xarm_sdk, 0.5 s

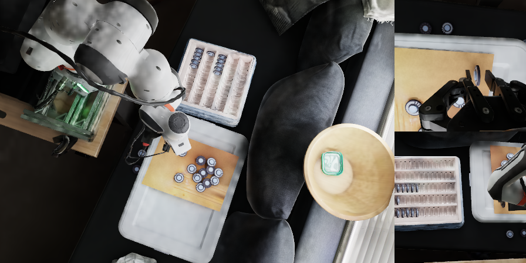R 349 -112 -127, -18 -1 -98, -4 100 0, 32. Camera 553 -318 1200, -7 20 -98, 94 34 0
arm.set_servo_cartesian([349.4, -111.7, -126.7, -179.9, -10.5, -177.8])
arm.set_gripper_position(309)

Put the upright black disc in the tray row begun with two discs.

arm.set_servo_cartesian([350.3, -111.8, -127.1, -179.9, -10.1, -177.3])
arm.set_gripper_position(315)
